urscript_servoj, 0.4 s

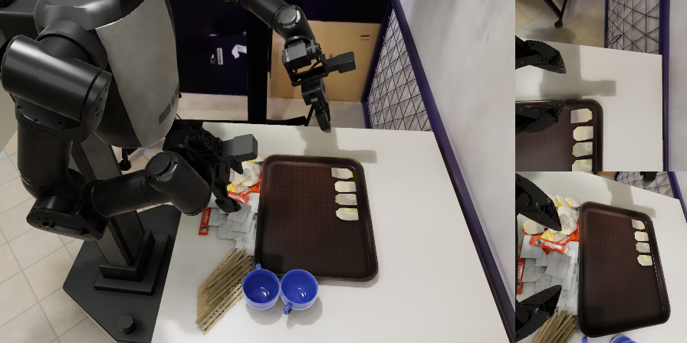R joints 21 0 3 -140 -95 86 -80, 251 -62 120, 39 27 -88, 8 -96 -26, 92. L joints -51 57 -66 -108 121 32 65, 473 225 121, 42 2 -91, 3 -100 -1, 47. Camera 360 -681 886, -7 67 -74, 99 11 0
servoj([0.3589, -0.0033, 0.0476, -2.4463, -1.6618, 1.5000, -1.4019]) # right
rq_move(0) # right
servoj([-0.8917, 1.0008, -1.1454, -1.8852, 2.1038, 0.5649, 1.1309]) # left
rq_move(125) # left

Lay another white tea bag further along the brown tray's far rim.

servoj([0.2095, -0.2679, 0.3995, -2.3196, -1.8737, 1.1138, -1.5695]) # right
servoj([-0.8782, 0.9986, -1.1256, -1.8863, 2.1033, 0.5696, 1.1364]) # left
